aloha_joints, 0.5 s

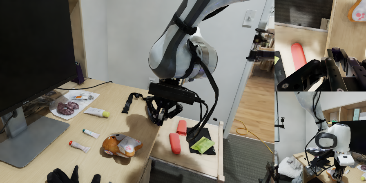R joints -13 22 -4 -134 23 160 31, 505 -155 100, 10 8 -99, 92 37 13, 17. Camera 267 376 519, 48 -74 -46, -83 -56 5
[-0.224, 0.387, -0.070, -2.337, 0.396, 2.790, 0.546, 0.20]

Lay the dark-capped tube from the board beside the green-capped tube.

[0.069, 0.661, -0.289, -1.856, 0.385, 2.505, 1.524, 0.00]
